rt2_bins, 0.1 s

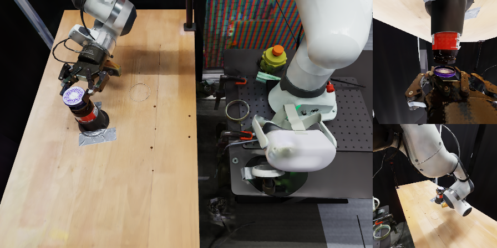R 669 114 162, 20 97 -11, -98 20 1, 66. Camera 315 471 743, 4 -45 -89, -100 -7 -1

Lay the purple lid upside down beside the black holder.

0 127 130 130 116 124 130 179
